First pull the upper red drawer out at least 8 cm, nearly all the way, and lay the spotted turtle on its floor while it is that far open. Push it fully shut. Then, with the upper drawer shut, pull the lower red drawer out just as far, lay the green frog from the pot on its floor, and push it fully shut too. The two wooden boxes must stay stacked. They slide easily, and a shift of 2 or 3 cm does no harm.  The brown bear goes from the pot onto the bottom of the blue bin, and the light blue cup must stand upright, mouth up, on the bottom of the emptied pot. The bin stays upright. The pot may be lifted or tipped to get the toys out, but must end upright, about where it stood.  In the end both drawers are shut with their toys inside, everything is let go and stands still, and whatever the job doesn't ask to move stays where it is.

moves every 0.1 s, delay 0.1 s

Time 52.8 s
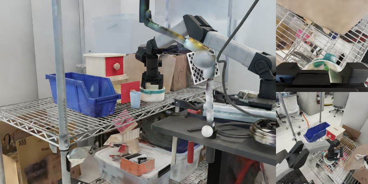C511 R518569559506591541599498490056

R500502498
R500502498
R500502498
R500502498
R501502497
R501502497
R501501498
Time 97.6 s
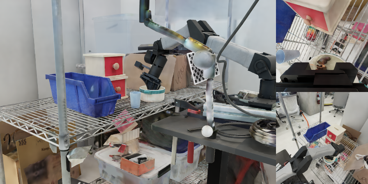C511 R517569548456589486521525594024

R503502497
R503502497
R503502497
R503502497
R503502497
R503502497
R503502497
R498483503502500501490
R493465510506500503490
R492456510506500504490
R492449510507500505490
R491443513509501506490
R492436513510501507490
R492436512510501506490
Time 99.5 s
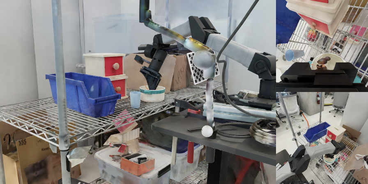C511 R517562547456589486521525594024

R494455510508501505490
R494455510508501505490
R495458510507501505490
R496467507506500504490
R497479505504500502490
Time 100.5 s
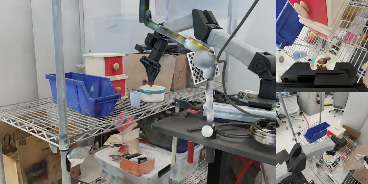C511 R515550550452587493520519596023

R500504499
R500504499
R501504499
R500504499
R501505499
R501505499
R501505499
R501505499
R501505499
R501505499
R501505499
R501505499
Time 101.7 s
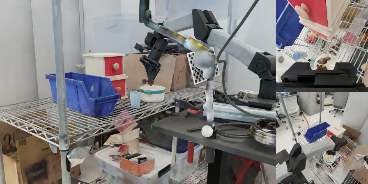C511 R515550550452587493520518596023

R501505498
R501504499
R500497493500502501490
R499490487502504502490
R497477474502507503490
R489454472506509506490
R479442470509510508490
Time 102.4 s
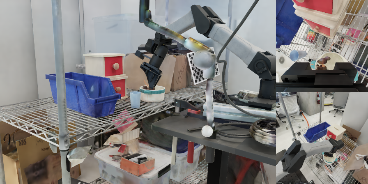C511 R515555543452588495524519595023

R475445468508511508490
R478459467505512506490
R482471466503514505490
R484476467503515504490
R483474468504515504490
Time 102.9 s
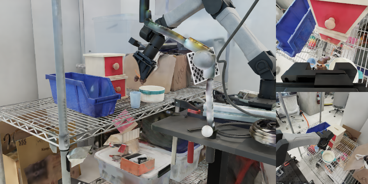C511 R505545529445583508533512594023

R479470468505515505490
R478467469506515506490
R479468470506516506490
R480470471506516506490
R480471472506516506490
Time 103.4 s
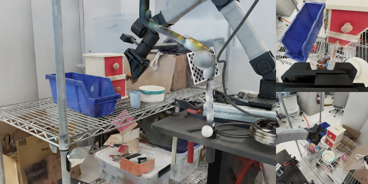C511 R494541514444580521544508589023

R480471472506516506490
R478476474505516505490
R475482476505515505490
R477484484505514505490
R475485484506514505490
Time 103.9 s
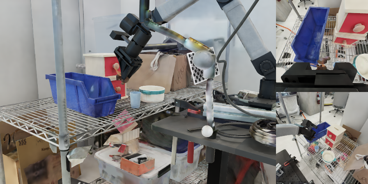C511 R486539499446578532555504584022

R472488482506514504490
R471492478506514503490
R470498476506513502490
R470501480506513503490
R471501486505513504490
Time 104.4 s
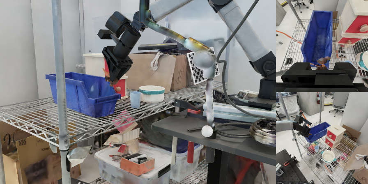C511 R475540487450575544564498577022

R481497496504511503490
R485499507502508504490
R486501514501506504490
R485503515500504503490
R485504513499503503490
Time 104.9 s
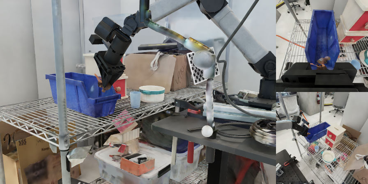C511 R470544484453573549569496573022

R487502513499503503490
R489499513499503504490
R489497514499503504490
R489497514499503504490
R487495513500502504490
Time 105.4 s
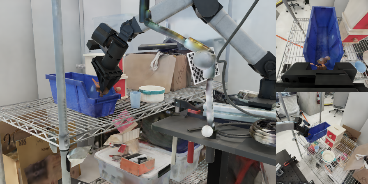C511 R468548486454574549569496572022

R486494512500501504490
R488492511500501504490
R490491511500501504490
R492491510500501503490
R492491510500501503490
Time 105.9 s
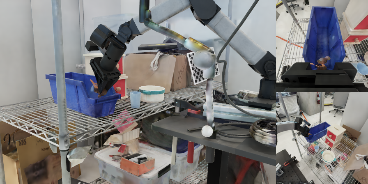C511 R467549486453573549570496572022

R492492510500501503490
R494493510500501503490
R496494509
R497496506
R497497502
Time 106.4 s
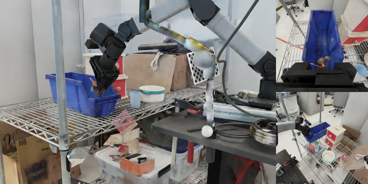C511 R465547489452572550571498571022

R498499498
R500502497
R500502498
R500501498
R501501498
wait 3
R496509505
R491518511499500500490
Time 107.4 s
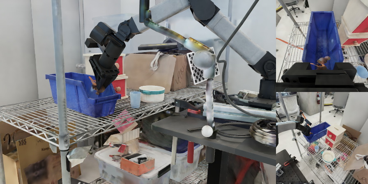C511 R464547489451572550570499571022

R488527514498499498490
R490531517498500497490
R493528518498500497490
R496523516498500497490
R497513510
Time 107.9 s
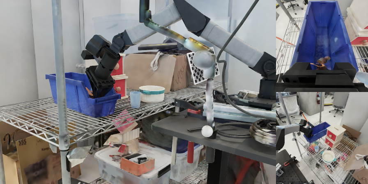C511 R460560494453575548570498572022

R496510508499500499490
R495509508499500499490
R495510508
R498508508
R499507508
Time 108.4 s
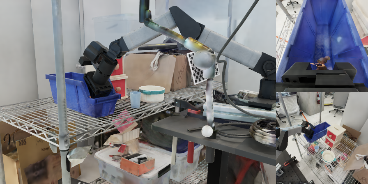C511 R458564495454575546569498572021

R498505508
R496505508
R497506508
R497507508
R499506507499501499490
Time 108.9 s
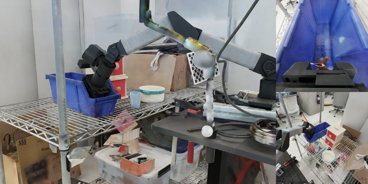C511 R456567496454575546569498572021

R500503506
R502502505
R502501505
R502502505
R502501505
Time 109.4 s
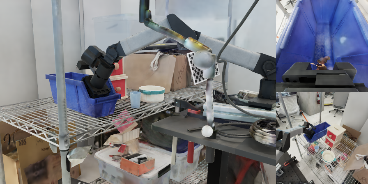C511 R456567497454576546569498572021

R502501505
R502501504
R501501502
hold
hold
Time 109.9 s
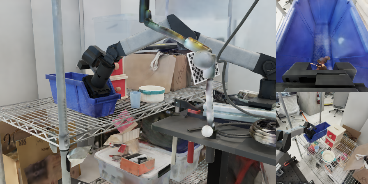C511 R456567498454576546570498572021

hold
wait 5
R500501499500500500524
R500501499500500500524
R500501499500500500518
hold
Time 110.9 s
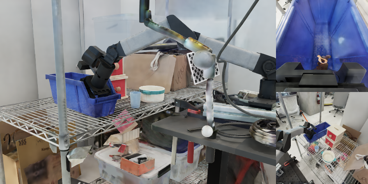C511 R456568498455576546570498572044

hold
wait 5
R495480500501500504500
R491461502502500507500
R495452495503501508500
R499443487504501509500
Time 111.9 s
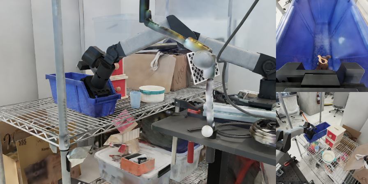C511 R456567498454576546570498572042

R504435485504502509500
R506433482503502509500
R509435480503501508500
R513438482503501507500
R519440482503501506500
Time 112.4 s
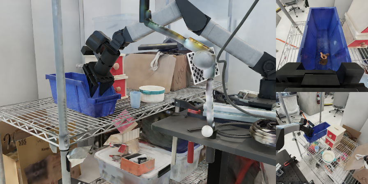C511 R460551493450572549570500571042

R523439481503502505500
R525438491504500506500
R526439501504499507500
R530451515503498506500
R533464523503497504500
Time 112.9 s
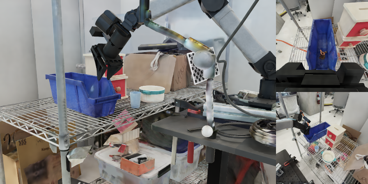C511 R469533488446568550569502572042

R538475531502496502500
R531483526502497500500
R529485523502496500500
R527484522502494502500
R532484524502493502500
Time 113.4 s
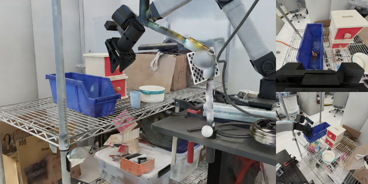C511 R481531499445567550568501573042

R526482522502495502500
R527484525502495501500
R527487524502494502500
R531491527501493501500
R525490521501494501500
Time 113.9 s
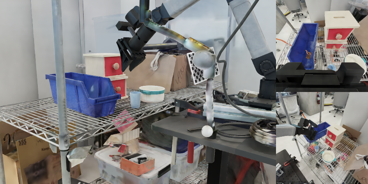C511 R491531511444568548565501576042

R519500516501495500500
R513507509500495499500
R512513506499495498500
R511515506499496497500
R511515506499497497500
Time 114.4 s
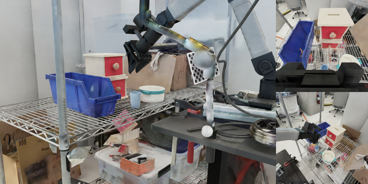C511 R496534517443568546563500578042

R509520502499498496500
R508522499498498496500
R507523498498499496500
R507522499498499496500
R507519499498499496500
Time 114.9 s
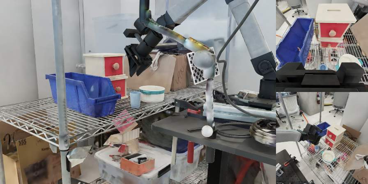C511 R496538518444570545562500578042

R507518499498499496500
R506517500499499497500
R506515500
R506512500
R507510500
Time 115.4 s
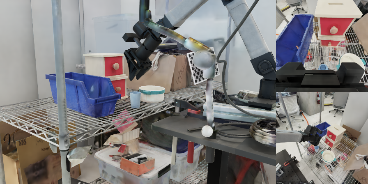C511 R496541518445571544562499579042

R507510499
R507510499
R507510499
R507508500
R504505500
R502502501
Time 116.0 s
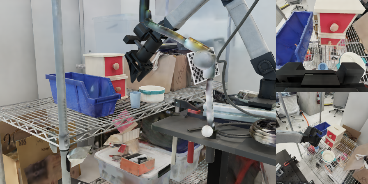C511 R498544518446572543561499579042

hold
hold
R500507501499500499532
R500514503499501499532
R499519503499501498518
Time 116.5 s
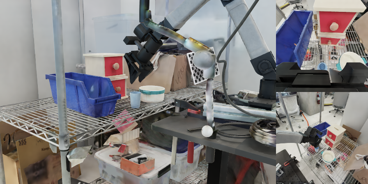C511 R498546518446572543561499579076

R499520502
R498519501
R498518501499500499500
R499519501
R499518501499500498500
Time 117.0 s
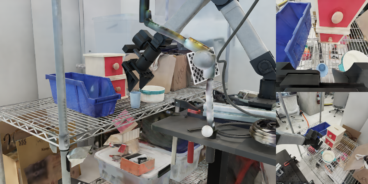C511 R497555519448574542561498579074

R499514501
R498507501
R498504501
R499505501500500500500
R500508500
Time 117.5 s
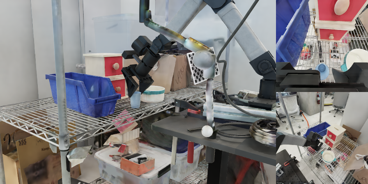C511 R497559519448575542561498579074

R501510500499501498500
R501510500
R500506500
R498501501
R497498501
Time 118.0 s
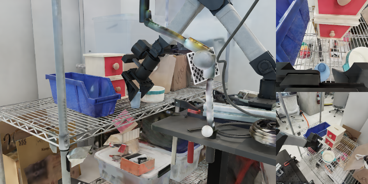C511 R498563519450576541561498579074

R497498502
R497498502
R497498502
R497497502
R497496501
R497496501
R497496501
R497496501
R497496501
R497497501
R497496501
R497497501
R498497501
R499498501
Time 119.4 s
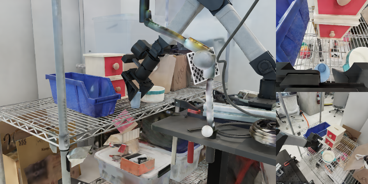C511 R497563519450576541561498579074

hold
hold
R500500500500499500460
R500500500500499500460
R500500499500499500460
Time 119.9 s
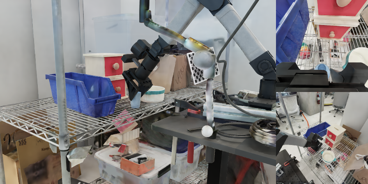C511 R497562519450576541561498579046

R500500499500499500473
R500500499500500500474
R500500499500500500474
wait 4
R497488502501500502490
R494475504503500505490
R491464505504500507490
R489453506505500509490
R487443507507500512490
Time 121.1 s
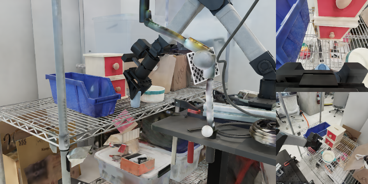C511 R496560520448575542562499579045

R486439508507500512490
R490436512507499512490
R493433516507499511490
R503441525505499508490
R513449534504499505490
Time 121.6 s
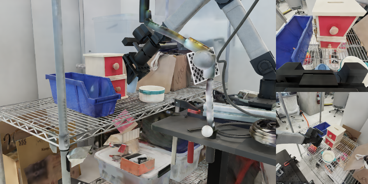C511 R493542523441566546562500579045

R520458539503499503490
R515469527503499502490
R514482522501497500490
R516492521499496498490
R517499523498496496490
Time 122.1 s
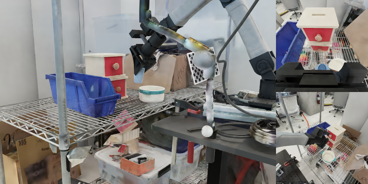C511 R502537535443568546563499578045

R523502533498497496490
R525508536498498496490
R526513534498497495490
R517511521498496496490
R512518517499496497490
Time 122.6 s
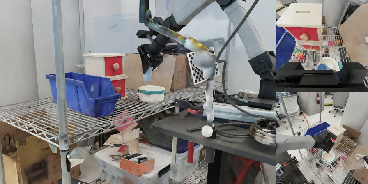C511 R513538549448573545564498577045

R509526516499496498490
R508529515499497498490
R509534510498498498490
R507531504
R504529498498498499490
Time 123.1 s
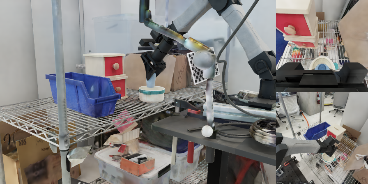C511 R514547554448573545563497578045

R507533492496498497490
R510535490495499496490
R510534490495499496490
R509530491496499497490
R508527492497499497490
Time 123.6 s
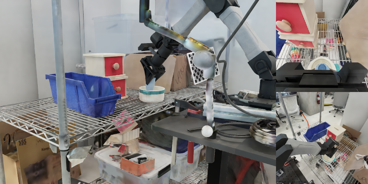C511 R514552554448573544562497578045

R508527492496499497490
R509528491496499497490
R508528491496499497490
R509526491496499497490
R508522492496499497490
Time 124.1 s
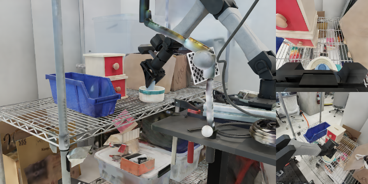C511 R514556554448573544562497578045

R508519491496499497490
R508518492497499497490
R508517492497499497490
R508517492497499497490
R507515493497499497490
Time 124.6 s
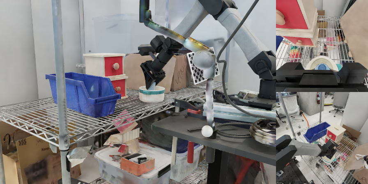C511 R515558553449574543562497579045

R505510496
R502504498
hold
hold
hold
R501499500500500500524
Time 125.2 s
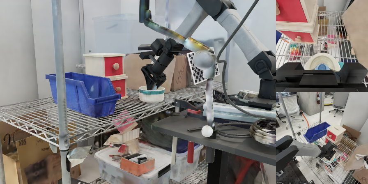C511 R516561552450576541561497579045

R501499500500500500524
R501499500500500500522
hold
hold
hold
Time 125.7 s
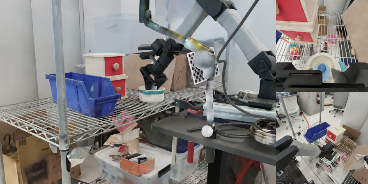C511 R516561552450576541561497579069

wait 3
R497485503502500503500
R495471506504500504500
R496460504505500505500
R498449503505500505500
R499439502506500506500
R500436501507500507500
R508435494509500509500
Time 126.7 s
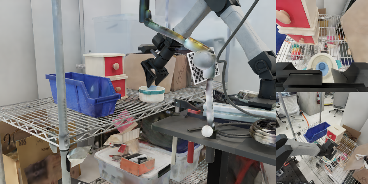C511 R517550551448574543561497579069

R516437487510500510500
R523440481509500510500
R525443478509500510500
R518458484507500508500
R509474490504499505500
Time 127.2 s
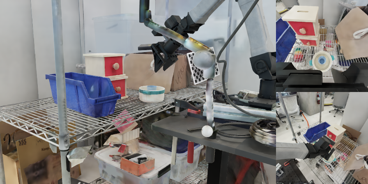C511 R527532543442565549562497578069

R504487494502499503500
R504493494
R505490495
R503485497503500503500
R501482500504500503500
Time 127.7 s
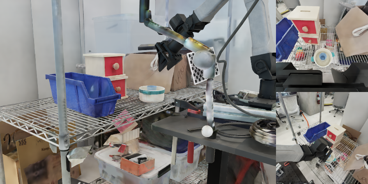C511 R530534540442566547561498579069

R498482502504500503500
R498483502504500503500
R498484502504500503500
R498484502504500503500
R498484502504500503500
R498485502503500503500
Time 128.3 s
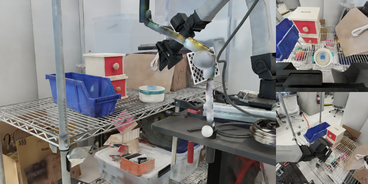C511 R530531540441565548561497579069

R498491502
R499497501
hold
hold
hold
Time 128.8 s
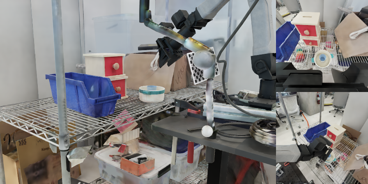C511 R530529540440563549561497579069

hold
hold
hold
hold
hold
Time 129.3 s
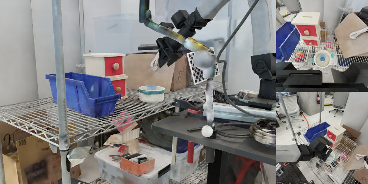C511 R530529540440563549561497579069

hold
hold
hold
hold
hold
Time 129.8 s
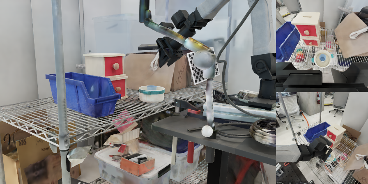C511 R530529540440563549561497579069

done
